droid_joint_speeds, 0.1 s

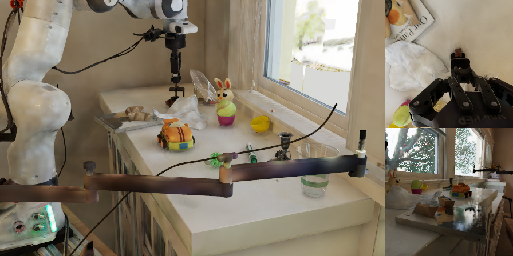R joints 20 24 5 -87 -4 111 67, 623 269 106, -1 -3 -100, 65 76 -3, 34. Camera -326 -1121 515, 56 76 -33, 81 -59 0

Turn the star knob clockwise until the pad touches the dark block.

[0.20, -0.02, -0.26, -0.03, 0.17, 0.04, 2.01, 0.61]
